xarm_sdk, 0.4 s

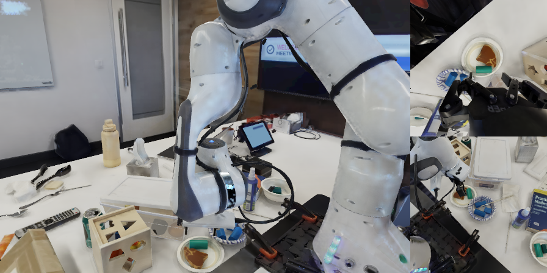R 369 120 83, 19 -9 -98, 65 76 6, 83. Camera -105 556 632, 69 -65 -33, -68 -74 3
arm.set_servo_cartesian([368.7, 120.3, 82.6, 176.8, 11.9, 139.0])
arm.set_gripper_position(808)

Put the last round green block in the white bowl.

arm.set_servo_cartesian([372.4, 125.2, 79.1, 176.6, 11.0, 138.4])
